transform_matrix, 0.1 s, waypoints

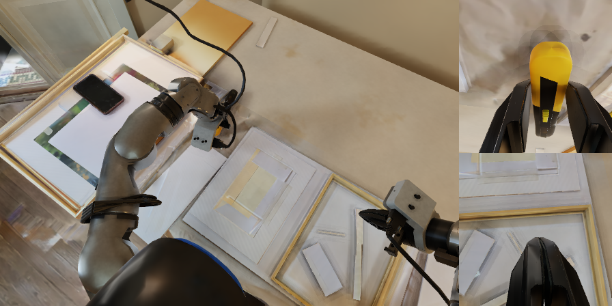R 320 -170 134, 5 65 -75, 99 -10 -2, 0. L 384 214 26, 32 6 -95, -21 98 0, 26. Camera 105 -8 606, 35 23 -91, 56 -83 0
right matrix: 0.091 0.994 0.054 0.320 0.749 -0.104 0.654 -0.170 0.656 -0.019 -0.755 0.134; gripper: 0.000
left matrix: -0.924 -0.207 0.320 0.384 -0.197 0.978 0.064 0.214 -0.327 -0.004 -0.945 0.026; gripper: 0.026

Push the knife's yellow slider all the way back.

right matrix: 0.089 0.995 0.055 0.320 0.748 -0.103 0.655 -0.168 0.657 -0.018 -0.754 0.135
left matrix: -0.933 -0.203 0.296 0.379 -0.188 0.979 0.078 0.218 -0.306 0.017 -0.952 0.022; gripper: 0.000
